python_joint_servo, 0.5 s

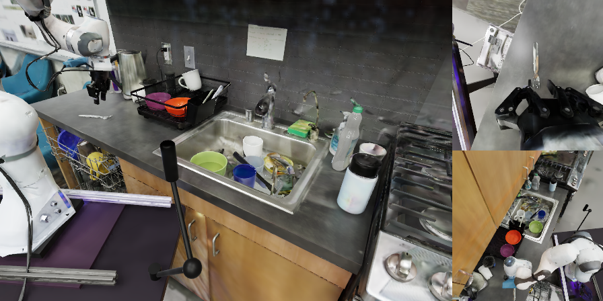R joints -25 4 26 -132 17 136 84, -49 519 225, -25 2 -97, 12 99 -1, 46. Camera 594 -501 644, -5 84 -54, 100 7 1
arm.servo_j([-0.435, 0.067, 0.447, -2.312, 0.304, 2.375, 1.473])
arm.gripper.move(0.046)

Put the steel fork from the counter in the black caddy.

arm.servo_j([-0.433, 0.126, 0.469, -2.301, 0.366, 2.427, 1.426])
